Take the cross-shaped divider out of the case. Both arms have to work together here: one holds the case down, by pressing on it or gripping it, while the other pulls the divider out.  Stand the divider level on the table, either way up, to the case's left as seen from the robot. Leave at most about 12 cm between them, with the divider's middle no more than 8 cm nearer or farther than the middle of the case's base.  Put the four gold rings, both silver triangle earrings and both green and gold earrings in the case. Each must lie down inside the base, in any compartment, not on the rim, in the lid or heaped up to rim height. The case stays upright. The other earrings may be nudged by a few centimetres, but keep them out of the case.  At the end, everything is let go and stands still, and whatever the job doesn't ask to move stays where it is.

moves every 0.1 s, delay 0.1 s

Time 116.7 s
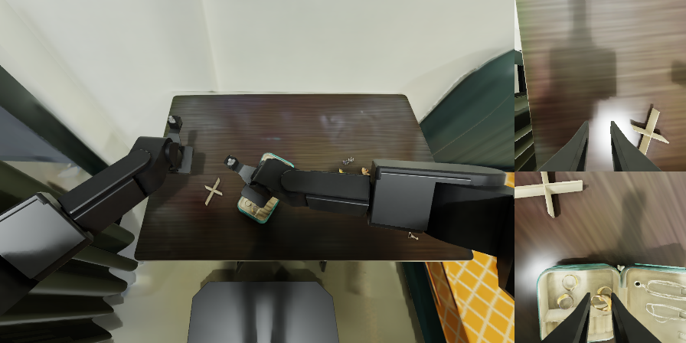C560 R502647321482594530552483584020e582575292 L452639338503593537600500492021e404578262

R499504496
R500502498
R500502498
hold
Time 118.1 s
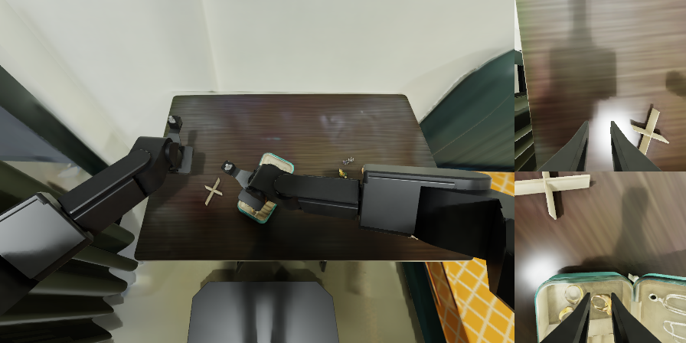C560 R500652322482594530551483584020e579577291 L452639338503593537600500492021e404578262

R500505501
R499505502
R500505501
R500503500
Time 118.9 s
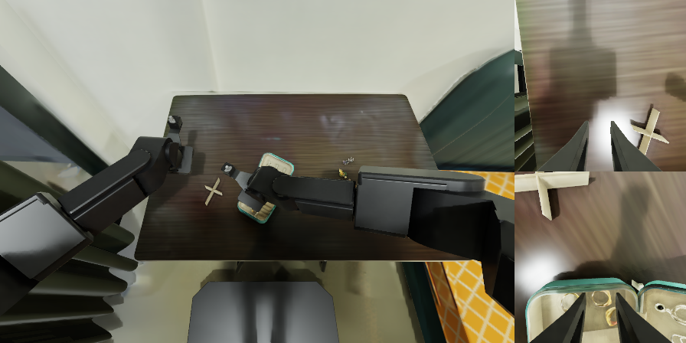C560 R500655322481594530551483584029e578578291 L452639338503593537600500492021e404578262

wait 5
R502499501
R501499501
hold
R502489498501499502500
R504479495501498504500
R511469492501495503500
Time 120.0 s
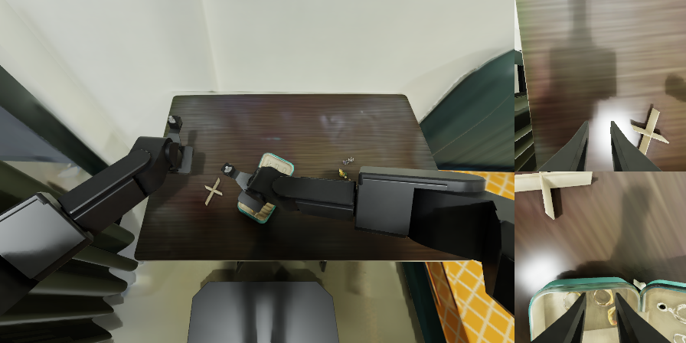C560 R500653320479593529550485585029e580577291 L452639338503593537600500492021e404578262

R518464494500495500500
R525471495500493498500
R528479495501491498500
R534489491499491496500
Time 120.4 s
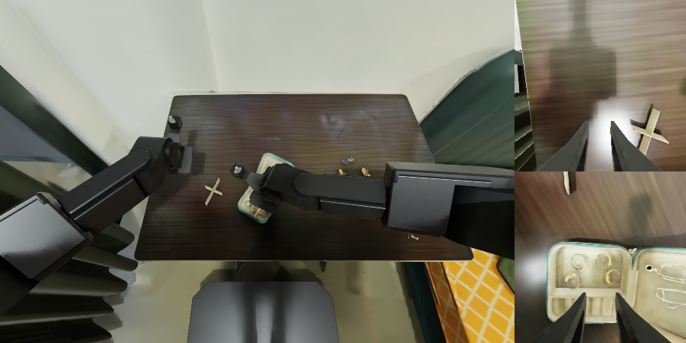C560 R509645316479595525542486589029e591573290 L452639338503593537600500492021e404578262

R523494493499494497500
R522492495500493497500e520490496
R526491493500491497500e524487495
R533490492500491497500
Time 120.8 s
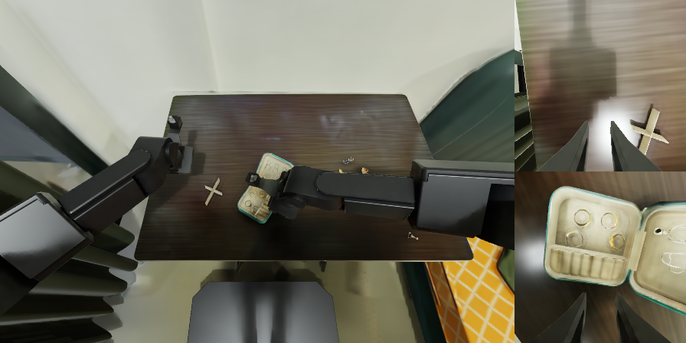C560 R519645310482597518531488594029e599569289 L452639337503593537600500492021e404578262

R528493500501495496500
R525491503501491496500
R526489500499485495500
R524489504500490495500
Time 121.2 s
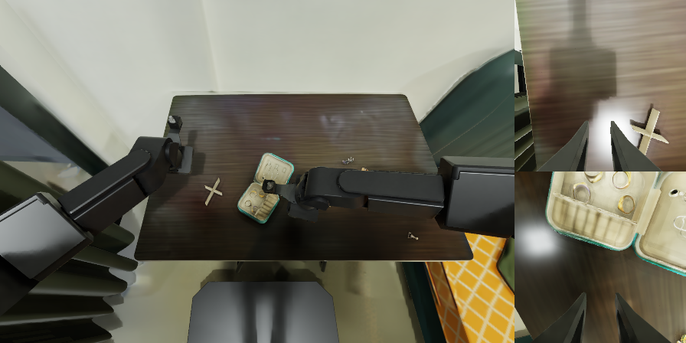C560 R530645307485598513516490598029e607563288 L452639338503593537600500492021e404578262

R527491510499491494500
R522491506497484494500
R526490514498483493500
R529490521499484492500
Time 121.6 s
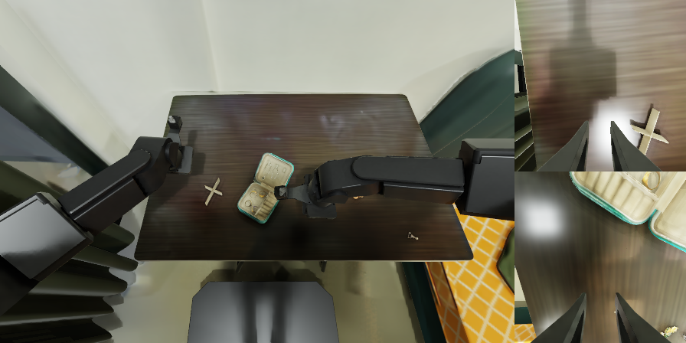C560 R538642307490599506498494600029e610557291 L452639338503593537600500492021e404578262

R532491521498485492500e503477510
R531492520498485492500e501479509
R533499522501493495500
R533504525503499497500
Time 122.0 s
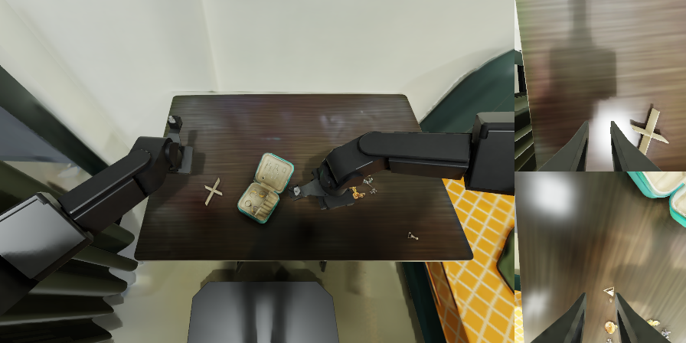C560 R547641311496600498475501597029e610550294 L452639338503593537600500492021e404578262

R531507516502501497500
R521511512503501497500
R509512508
R505513504
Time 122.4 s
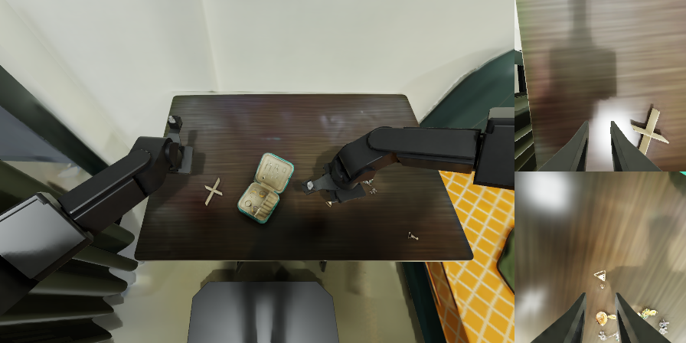C560 R556644316498600500476499597029e611548294 L452639338503593537600500492021e404578262

R504514501
R500513498
R498510499
R499509500
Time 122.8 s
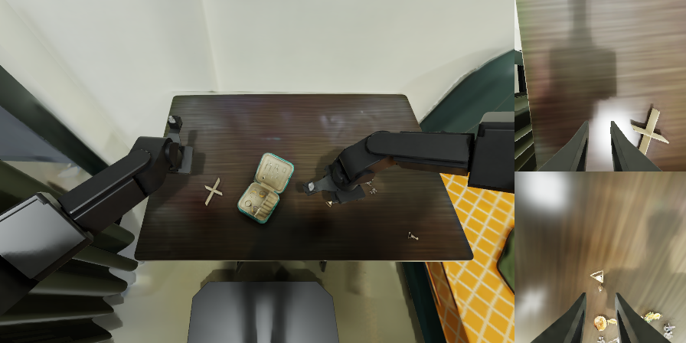C560 R556648316498600500476499597029e610550294 L452639338503593537600500492021e404578262

R500510500
R500510500
R500507499
R500504499
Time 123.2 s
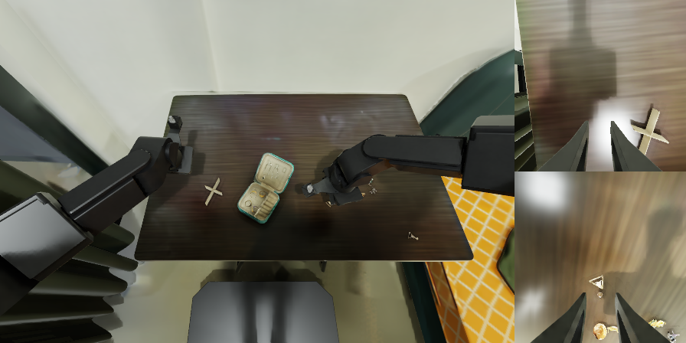C560 R557651316499600500477500597029e609551294 L452639338503593537600500492021e404578262

R500502500
R500502500
R500502500
hold
R499501499
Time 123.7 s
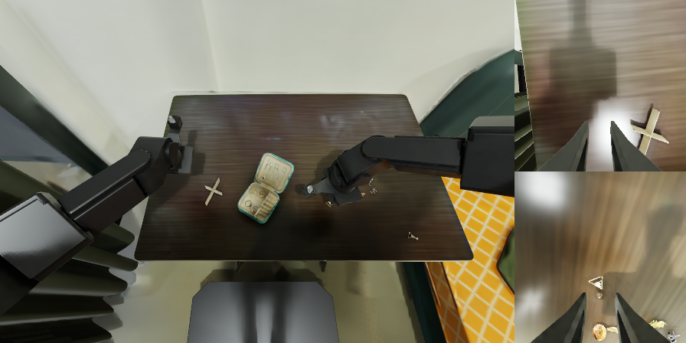C560 R557652317499600501476499597029e609551294 L452639338503593537600500492021e404578262

hold
hold
hold
R500502497
R500504494499499499500
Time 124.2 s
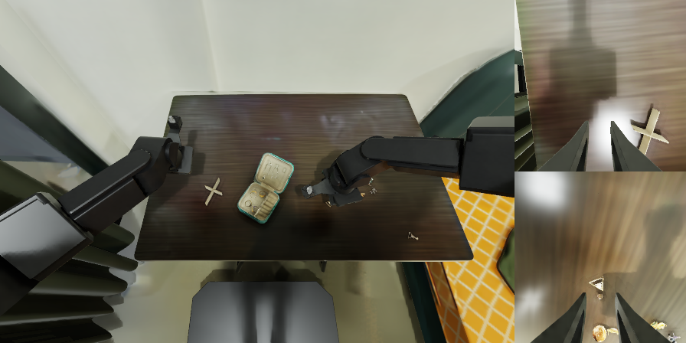C560 R557652317499600501476499597029e608552294 L452639338503593537600500492021e404578262

R500507494
R499508498
R500510501
R501511500
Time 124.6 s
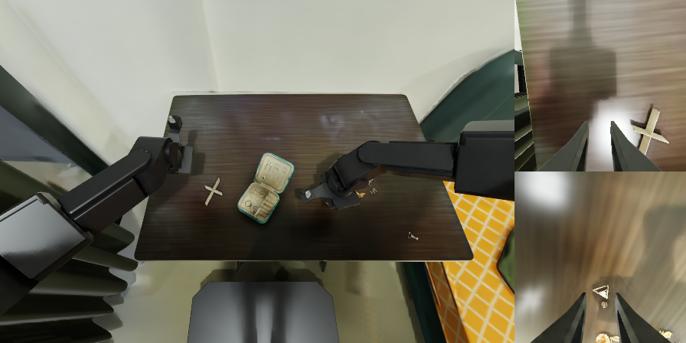C560 R556655315500600500474500597029e607553294 L452639338503593537600500492021e404578262

R502510500
R501508500
R501503501
hold
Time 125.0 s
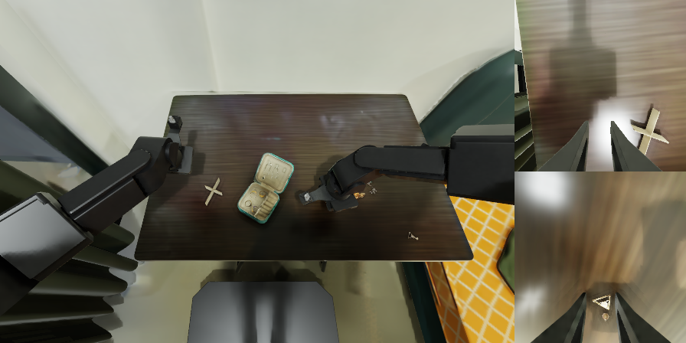C560 R556658315500600500474500597029e606555294 L452639338503593537600500492021e404578262

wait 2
R501501501500501500495
R501502501500501500495
R501501500500500499492
R501501500500500499492
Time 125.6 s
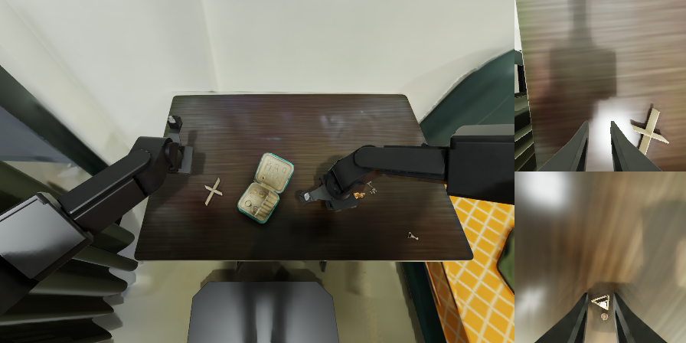C560 R556658315500600500475500597023e606555294 L452639338503593537600500492021e404578262

R501500499500500500492
R501499499500500500492
R501499499500500500495
R501499499500500500493
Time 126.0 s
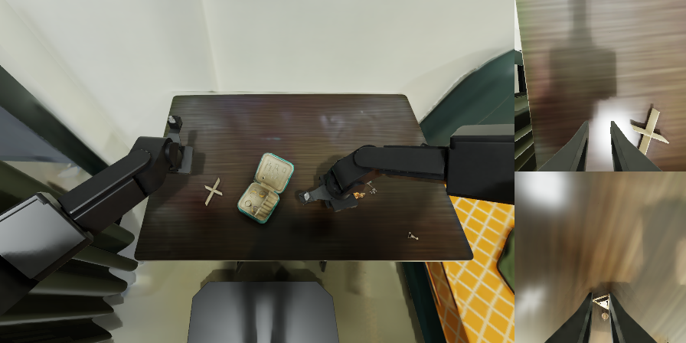C560 R556658315500600500475500597016e606555294 L452639338503593537600500492021e404578262

R501499499500500500495
R501499499500500500495
R501495499500500500506
R501492499
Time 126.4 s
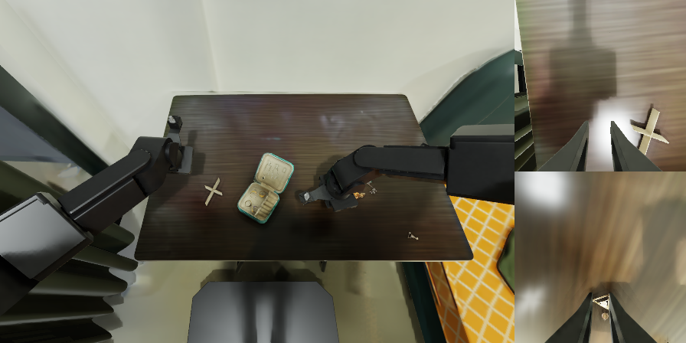C560 R557658315501600500475500597016e606555294 L452639338503593537600500492021e404578262

R498483500
R499474501
R500464504
R499456510
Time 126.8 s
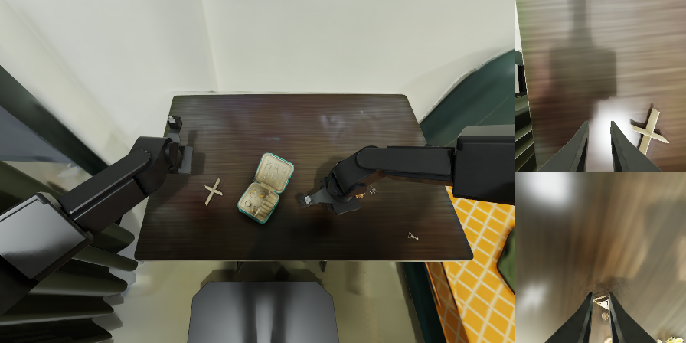C560 R558653312503600498474503596016e608553294 L452639338503593537600500492021e404578262

R496467512503501503500
R495482510502501503500
R497491506
R497491506
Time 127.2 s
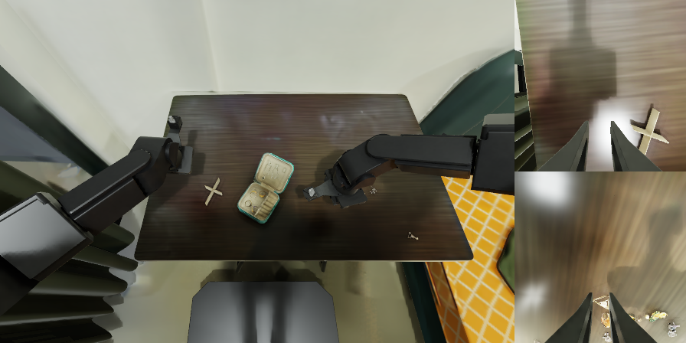C560 R557647313502600499474501597016e611549293 L452639338503593537600500492021e404578262

R497492506
R497492506
R498492507
R499494505
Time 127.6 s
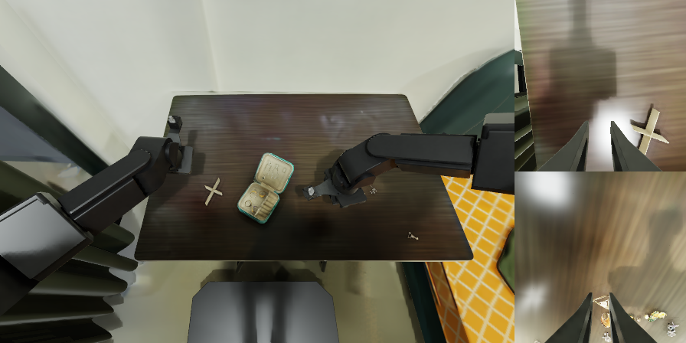C560 R556646314501600500475501597016e611549294 L452639338503593537600500492021e404578262

R500497503
hold
hold
R492497501500502500500
R483496501500504500500
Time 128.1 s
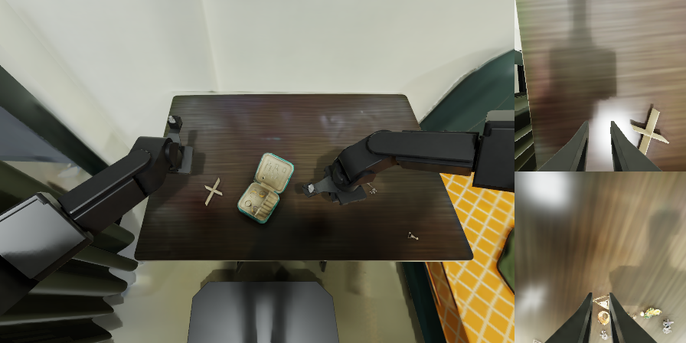C560 R556645315501600499477501597016e611549294 L452639338503593537600500492021e404578262

R468494502501506500500
R457494499500507501500
R456496495499504503500
R460498493499505502500
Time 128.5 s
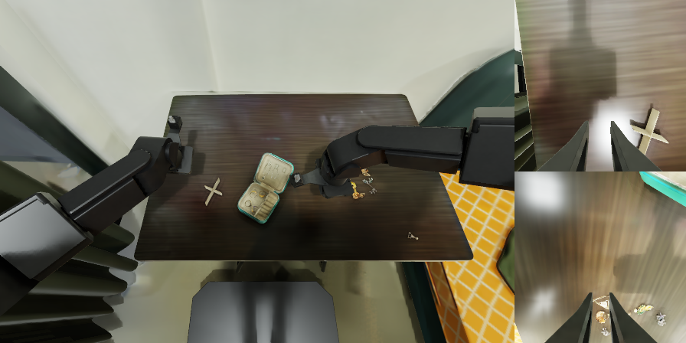C560 R545641318501600502488498599016e606550296 L452639338503593537600500492021e404578262

R463500492498507501500
R457500491498506502500
R453498492498507502500e474522503
R455498491498508501500e473521502
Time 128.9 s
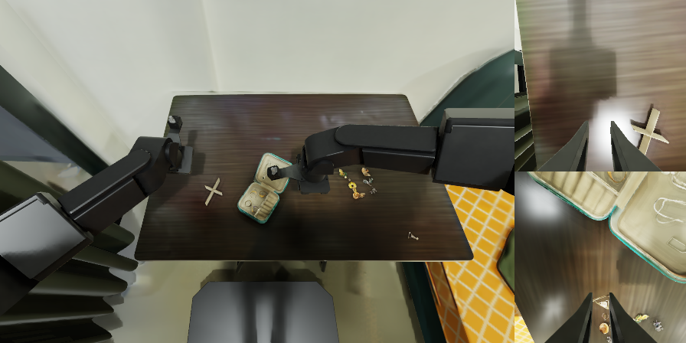C560 R533639318503600502501498600016e599555299 L452639338503593537600500492021e404578262

R456499491498508502500
R457499492498507501500
R457499494499507501500
R458500493499508501500
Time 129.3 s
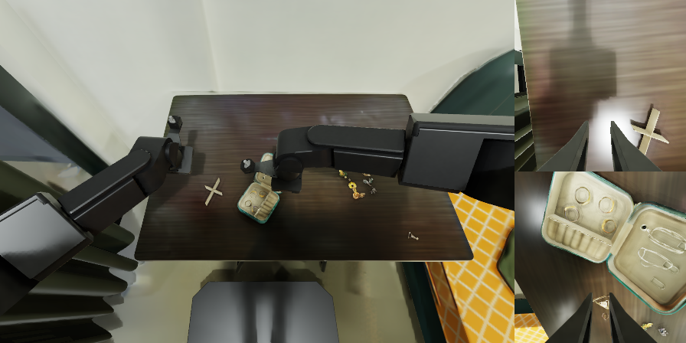C560 R517635318501600502513498599016e589560301 L452639338503593537600500492021e404578262

R461507493498505501500
R465513494497501501500e465505507
R472516495e467501507
R488520497500499497500
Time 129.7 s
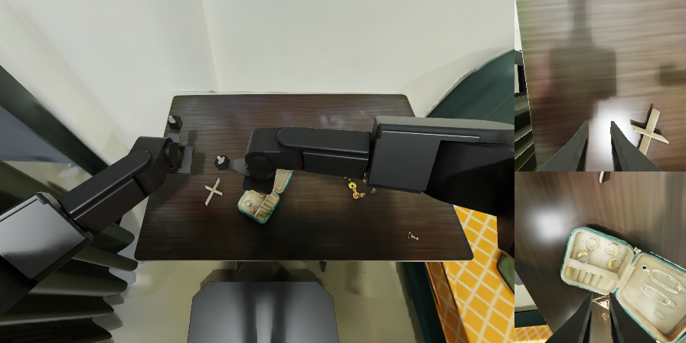C560 R503638316498600499517501598016e579562302 L452639338503593537600500492021e404578262

R498518502
R503519501
R502518498
R500516496
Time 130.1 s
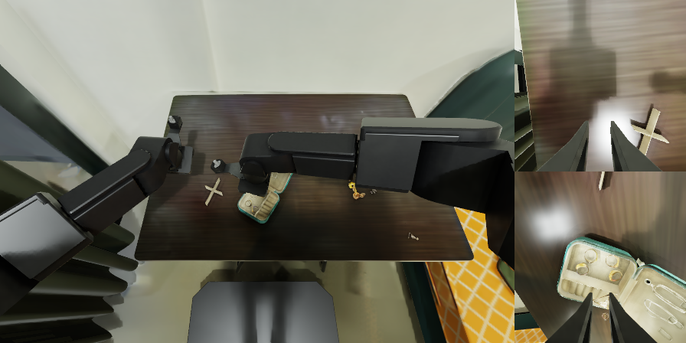C560 R503641318499600501519500598016e574563303 L452639338503593537600500492021e404578262

R498516493e489502500
R498518491e489503500
R499516493
R498513496
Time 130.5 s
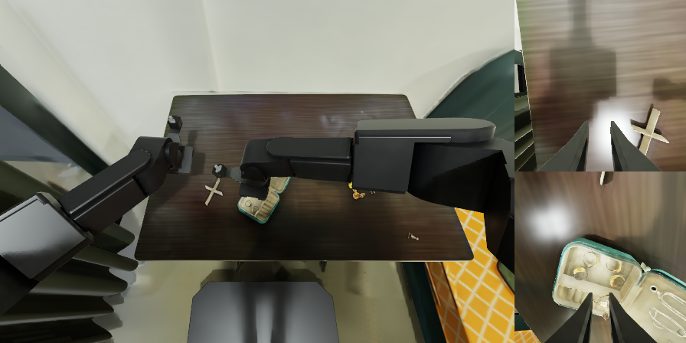C560 R503645318499600501518499598016e573563303 L452639338503593537600500492021e404578262

R499510496
R499509494
R498508493
R498507493
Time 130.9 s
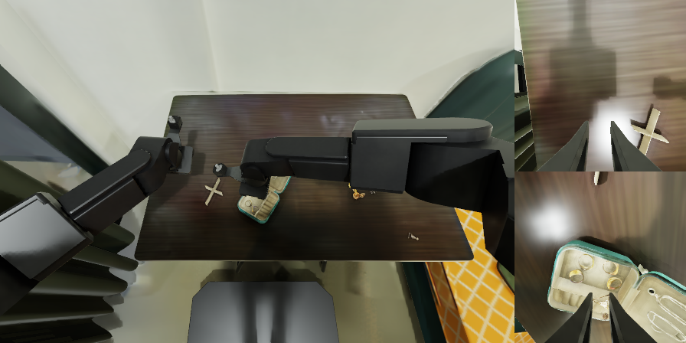C560 R503646319499600501519499598016e572563303 L452639338503593537600500492021e404578262

R498507493
R498507493
R498506493
R499504495
R500502498
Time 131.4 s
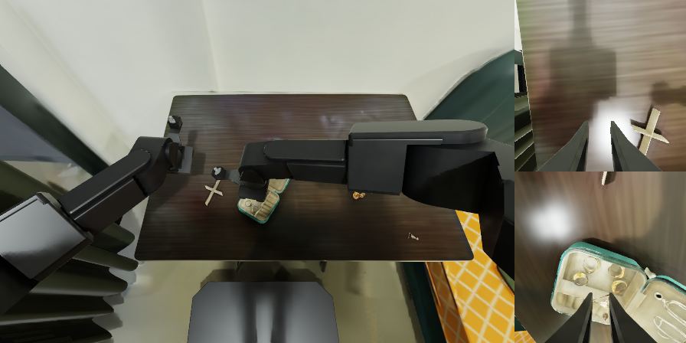C560 R502647317500600500518500598016e571564303 L452639338503593537600500492021e404578262

hold
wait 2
R500505500
R500509500
R501508500
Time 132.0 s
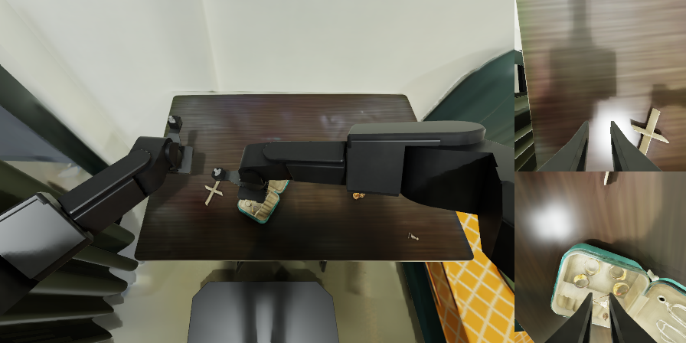C560 R502649317500600500518500598016e571564303 L452639338503593537600500492021e404578262

R501506500
R501506501
R501507500
R501507500
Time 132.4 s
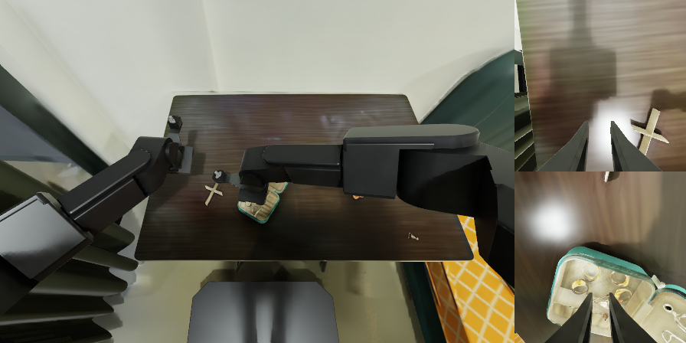C560 R502652316500600500518500598016e570565302 L452639338503593537600500492021e404578262

R501506501
R500504501
R501502501
R500501500500500500514
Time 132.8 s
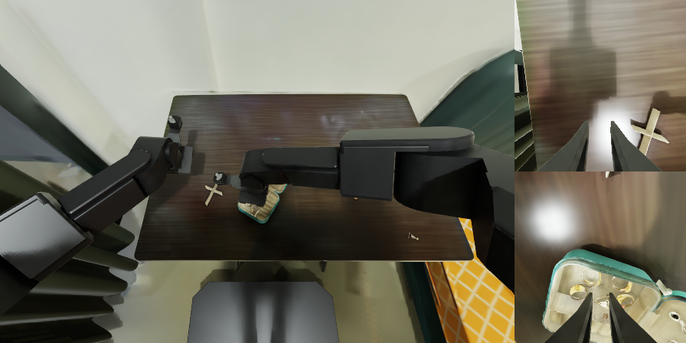C560 R502654316500600500518500598016e569566302 L452639338503593537600500492021e404578262

R500500501500500500508
hold
hold
hold
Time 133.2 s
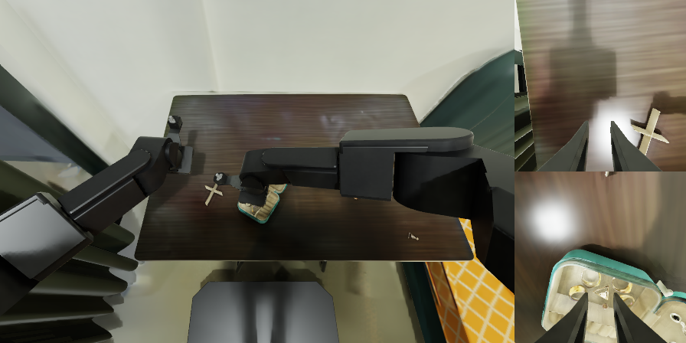C560 R502654317500600500518500598025e569566302 L452639338503593537600500492021e404578262

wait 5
R500488501501499502500
R501477502501498504500
R514468499501497504500
R532464502
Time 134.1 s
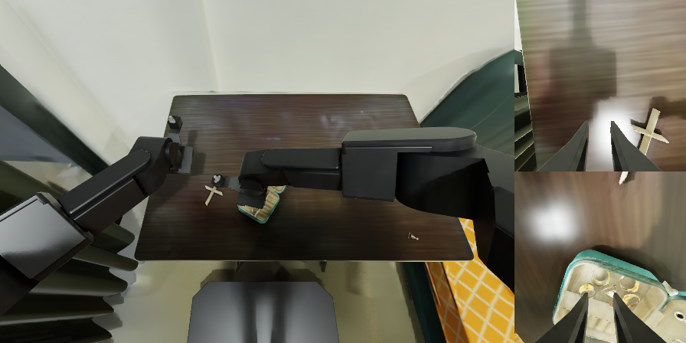C560 R503650313498600499514501599025e573565301 L452639338503593537600500492021e404578262

R541472503502500501505
R538482499501499501505
R535488494
R523490498
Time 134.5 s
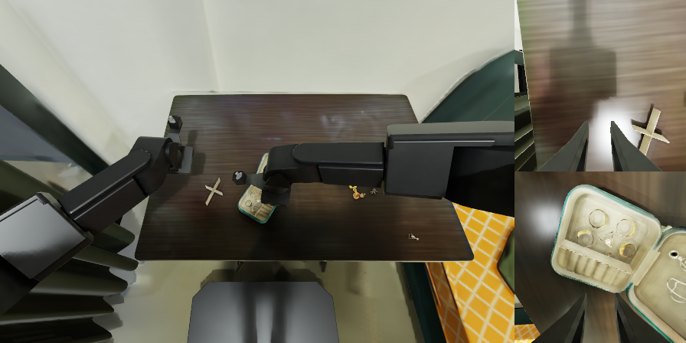C560 R518645312498600499515501599028e587561300 L452639338503593537600500492021e404578262

R526490500502498500500
R531491498502497500500
R539490495e537490486
R533492500e529492489
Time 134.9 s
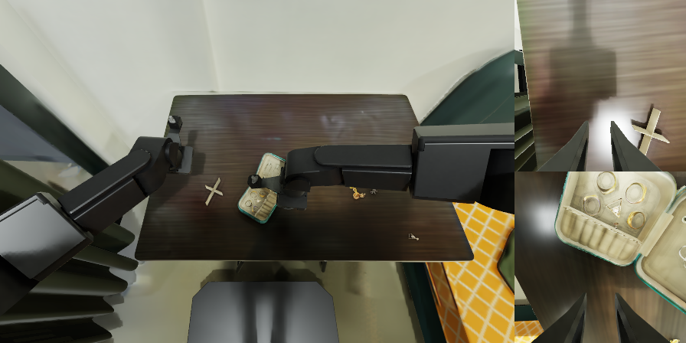C560 R529644310498600500511500599028e597559297 L452639338503593537600500492021e404578262

R527492498
R527493492500498501500
R534493489
R532495495
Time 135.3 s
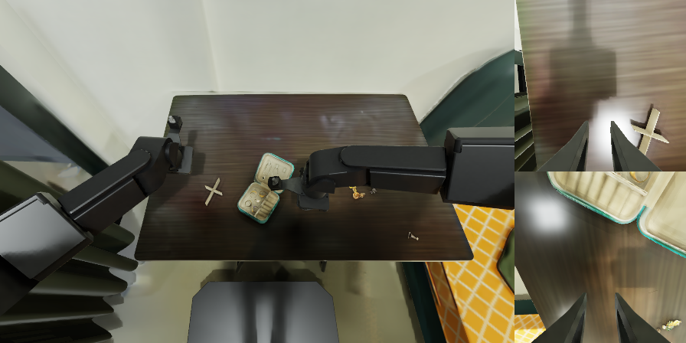C560 R540642309498600501511500599028e607556293 L452639337503593537600500493021e404578262

R529494494500499499500
R530494491
R536493490e529487481
R533495495e524490483
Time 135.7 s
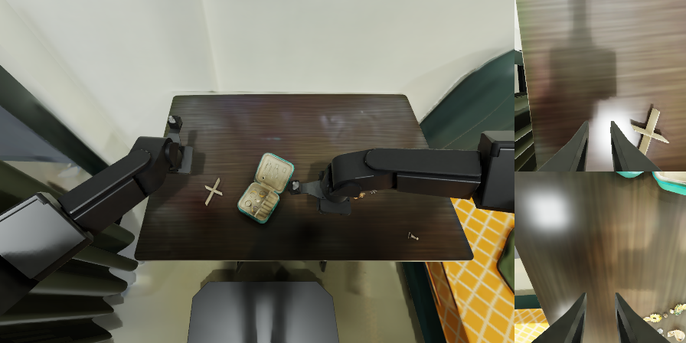C560 R552642306499600500508500600028e615552288 L452639337503593537600500493021e404578262

R528495495500500500500
R526493493
R535492492501499500500
R533494495
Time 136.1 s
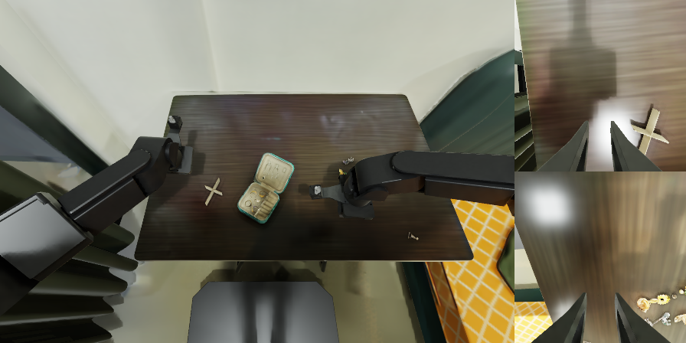C560 R561641304498600500507500600028e622549284 L452639338503593537600500492021e404578262

R528493495
R528493493500498501500
R537493491500498500500
R533494495
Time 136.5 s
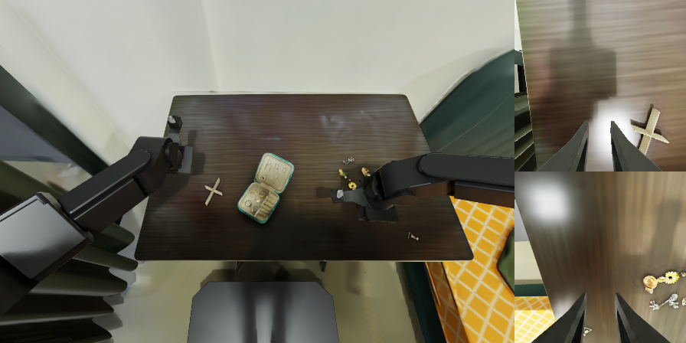C560 R575641301498600500505500600028e630544277 L452639337503593537600500493021e404578262

R530493496
R530493497501498500500
R540492496
R534492499501501497500e514488481
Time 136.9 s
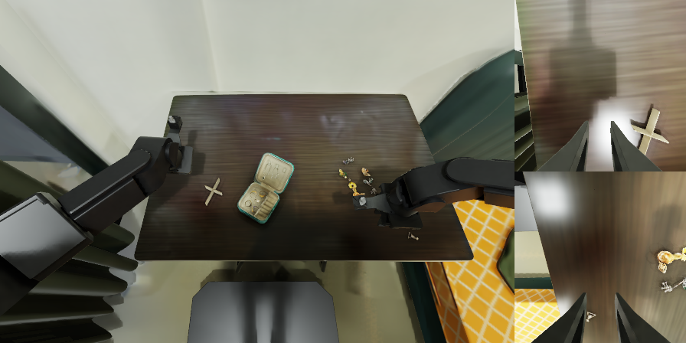C560 R585640297498600499503501600028e635540272 L452639337503593537600500493021e404578262

R531492500e513489482
R531494500
R540495494501500499500
R537495495501502498500
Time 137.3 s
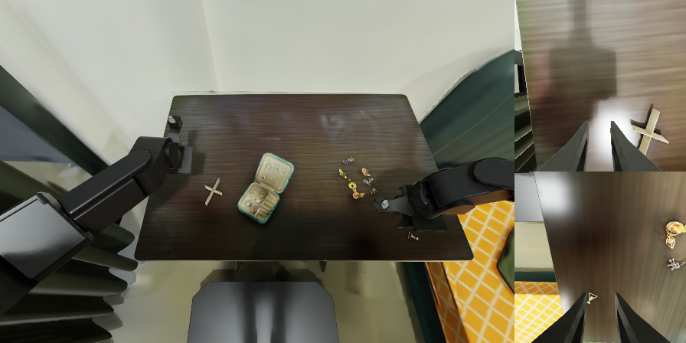C560 R594639296498600500500500600028e639536267 L452639338503593537600500492021e404578262

R531504496500503498500
R527511495
R528512494
R519514494
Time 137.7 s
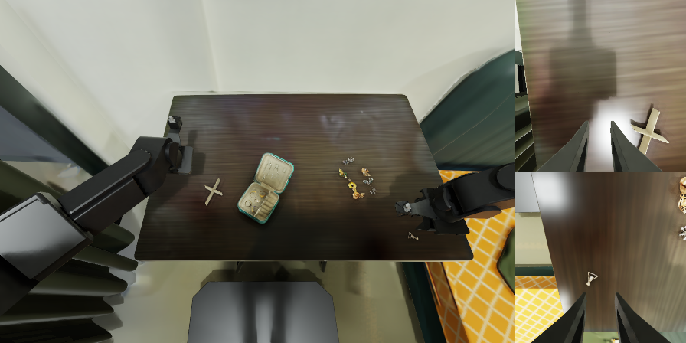C560 R606642295499600501501499600028e641534262 L452639338503593537600500492021e404578262

R512515496
R506515497
R501513498
R499510499
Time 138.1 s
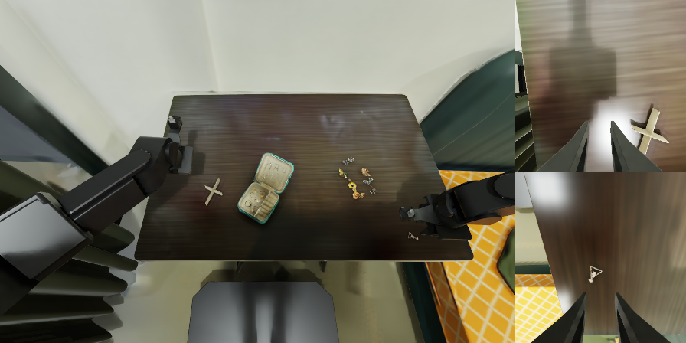C560 R609647294500600501503499600028e641536263 L452639338503593537600500492021e404578262

R502508499
R503508499
R502508499
R500508498
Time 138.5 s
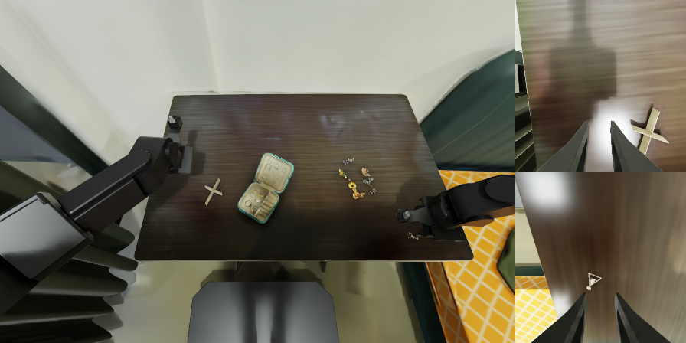C560 R609650294500600501503499600028e640538264 L452639338503593537600500492021e404578262

R501506498
R502503498
R502501499
hold
